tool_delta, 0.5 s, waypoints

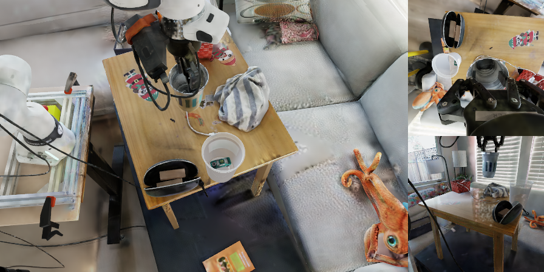R -43 567 444, 1 100 0, -42 1 91, 60. Camera 838, 0 89 45, 100 0 0

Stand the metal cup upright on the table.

R539660539507500443499
